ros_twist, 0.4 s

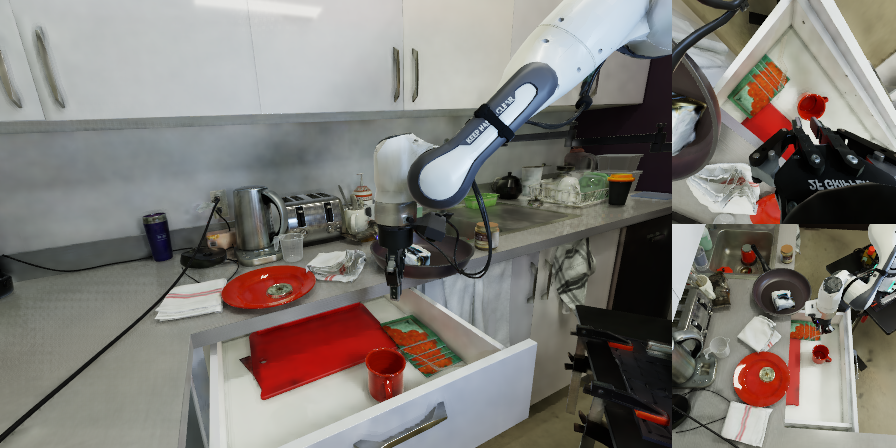R 573 116 51, 0 1 -100, -18 98 1, 24. Camera 359 699 381, 51 -82 -25, -86 -51 -7

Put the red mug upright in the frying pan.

twist: {linear: {x: -0.007, y: 0.095, z: -0.143}, angular: {x: 0.03, y: 0.03, z: 0.21}}
gripper: {position: 0.025}
